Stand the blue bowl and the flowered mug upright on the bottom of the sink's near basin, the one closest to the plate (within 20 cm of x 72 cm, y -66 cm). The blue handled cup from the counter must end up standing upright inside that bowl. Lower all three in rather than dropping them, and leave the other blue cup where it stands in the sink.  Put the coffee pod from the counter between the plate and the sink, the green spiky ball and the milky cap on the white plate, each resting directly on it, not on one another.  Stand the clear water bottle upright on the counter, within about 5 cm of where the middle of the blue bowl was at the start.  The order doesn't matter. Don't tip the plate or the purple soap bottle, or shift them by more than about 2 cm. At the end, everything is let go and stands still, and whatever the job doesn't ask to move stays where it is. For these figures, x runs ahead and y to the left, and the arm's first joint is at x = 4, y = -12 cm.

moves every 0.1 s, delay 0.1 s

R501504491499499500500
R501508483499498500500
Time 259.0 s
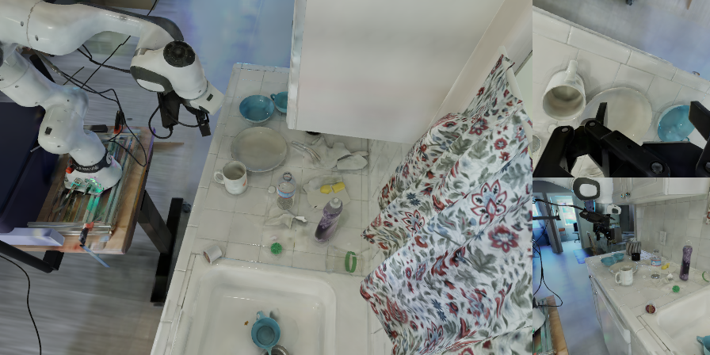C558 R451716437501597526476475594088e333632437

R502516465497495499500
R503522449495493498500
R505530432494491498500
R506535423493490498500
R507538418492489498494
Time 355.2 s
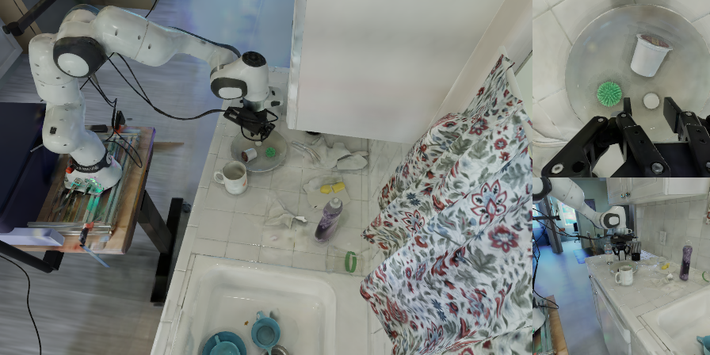C558 R492753450502600500419502559040e379644445

R465481419501515503500
R465485426501512503500
R466486432501510503500
R471487447502508502500
R475488460502506502500
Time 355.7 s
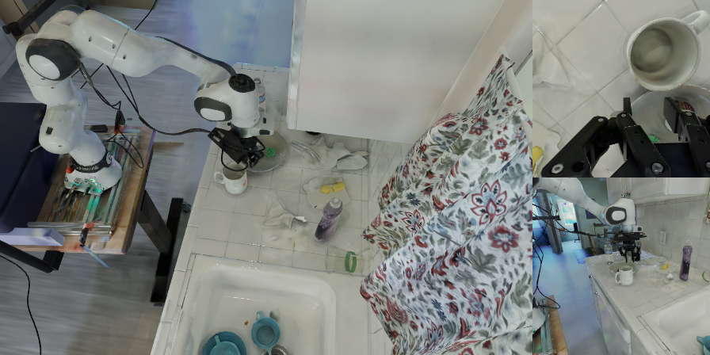C558 R484747418502600498432502573040e373640438

R480490476502503502500
R483492487502501502500
R486494497502500502500
R488495502502499503500
R489495504502499503500
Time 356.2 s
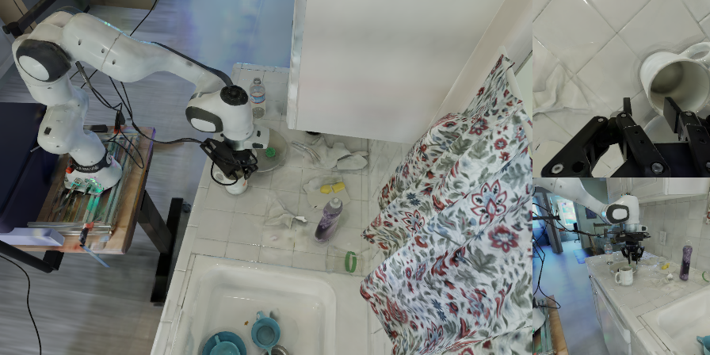C558 R481745407502600499436502577040e370639436

R489495505502499502500
R490495504
R490495504
R491495504
R494496502
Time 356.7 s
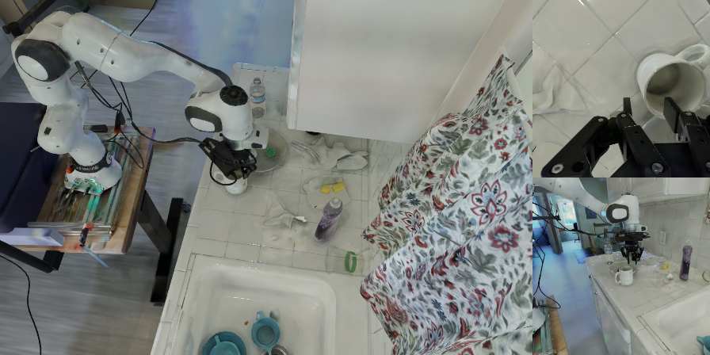C558 R479745408501600500436501577040e370639436

R496498501
hold
hold
hold
R502501500
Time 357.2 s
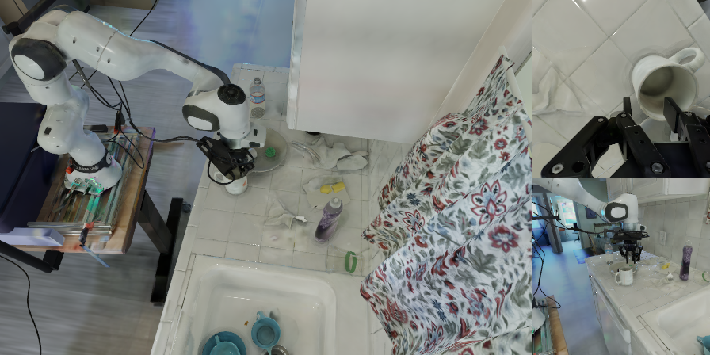C558 R478744408500600501435500576040e368639436

R502501500
R502500500
R502500500
R502500500
R502500500
R502500500
R503510499
R504519499
R505529498
R506536498
R506535497
R505530498
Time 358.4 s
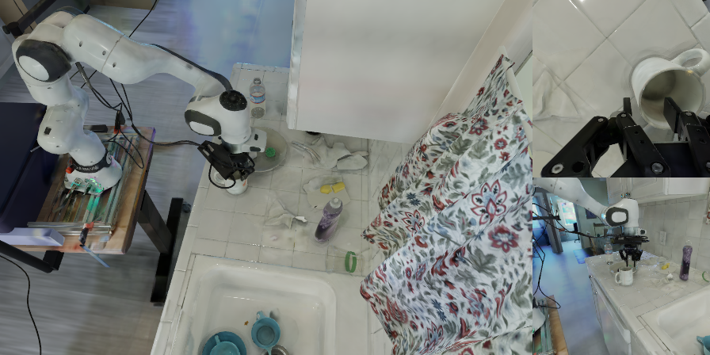C558 R478750408499600501436498577040e371640436

R505522498
R505516498
R505510498
R505507498
R504505499499500498460
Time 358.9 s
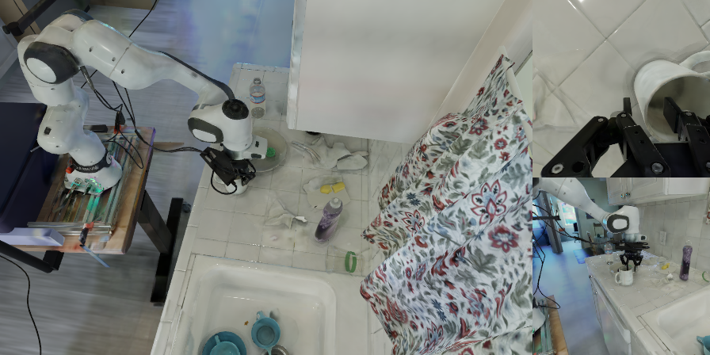C558 R478757408498600501436498577040e374641436

R504504499499500498460
R504504499499500499463
R504504499499500499473
R503504499499500499482
R502503499499500499491
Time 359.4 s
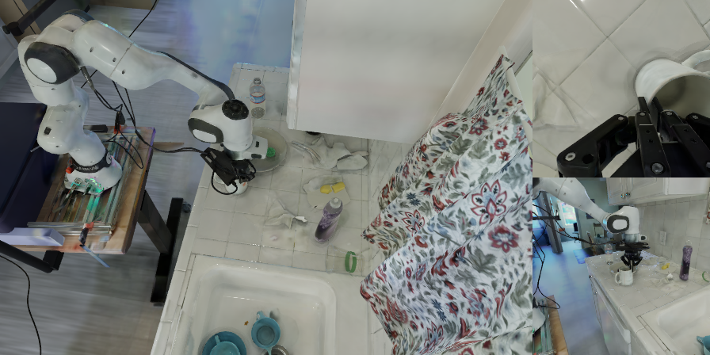C558 R478757408499600501436499577008e374641436

R502503499499500499493
R502503499499500499493
R502503499499500499493
R501503499
R501503499
R500503499
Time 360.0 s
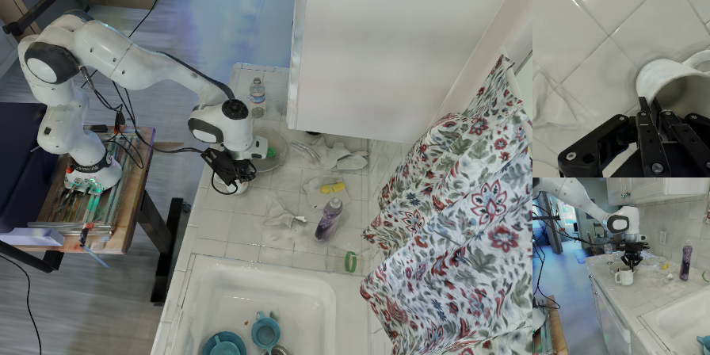C558 R479757408500600501436500577007e374641436

R500503499
R500494499
R500486499
R500474499
R500462499
R499459499
R498458499
R495465500
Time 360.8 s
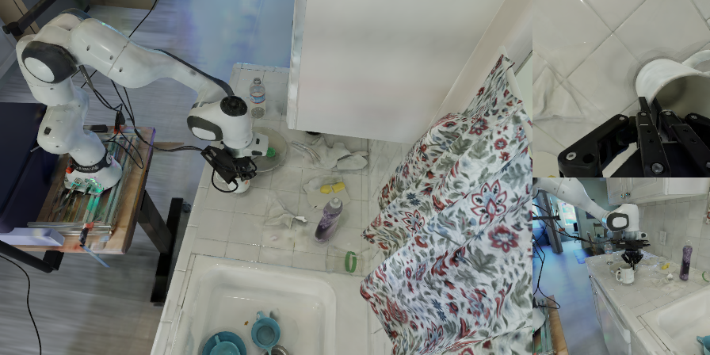C558 R480753408503600500436501576007e373641436

R493473499500500504493
R493479499499500504493
R493482499499500504493
R493482499499500504493
R493482499499500504493
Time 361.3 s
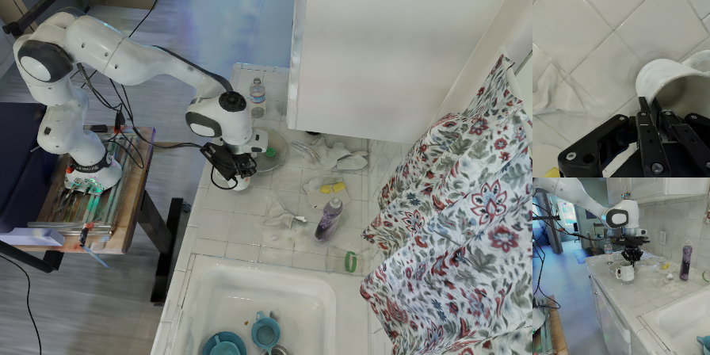C558 R481750408503600501435501576007e371640436

R494484499500500503493
R493488500500501503493
R494495501
R495500500
R497503500
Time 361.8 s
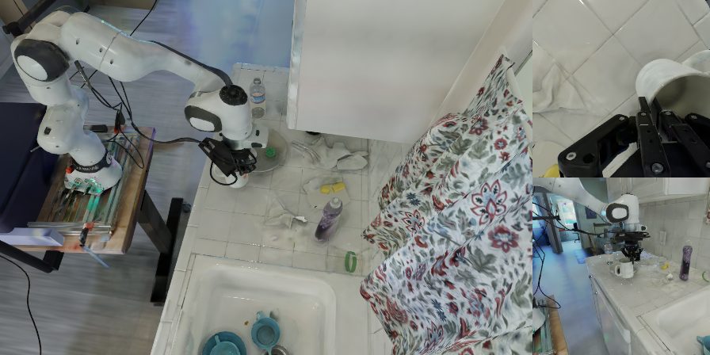C558 R479745408501600500435500576007e370639436

R499504500
R500503500
R500503500
R501503500
R501503500
R501503500
R501502500
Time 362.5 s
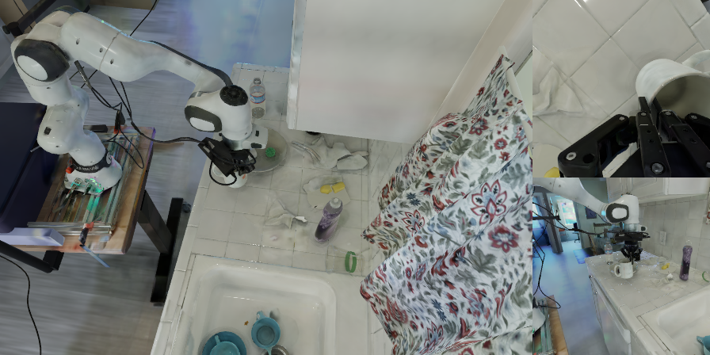C558 R479745408499600500436500576007e370639436

hold
hold
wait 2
R500500490
R498501479
R495502458
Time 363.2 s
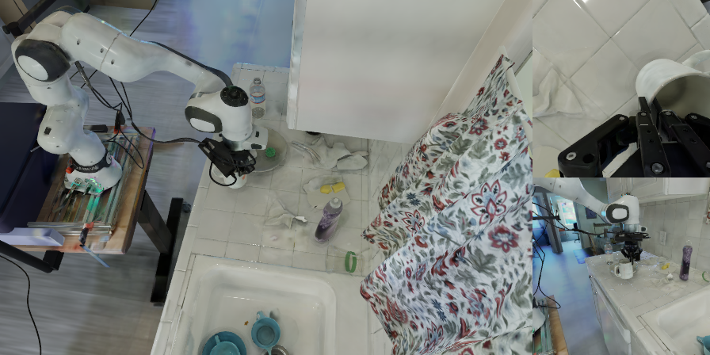C558 R478746407499600500436499577007e370639435

R493504441
R492506424
R493507414
R494507410501497499493
R496508410502497498493
